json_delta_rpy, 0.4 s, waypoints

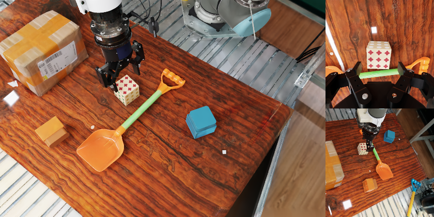R 468 -8 78, 1 16 -99, -100 10 0, 80. Camera 774 341 745, -40 -28 -87, -62 78 4

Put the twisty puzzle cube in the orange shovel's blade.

{"arm": {"position": {"x": 1.8, "y": -6.5, "z": -34.2}, "rotation": {"roll": 2.5, "pitch": 0.0, "yaw": -2.4}}}
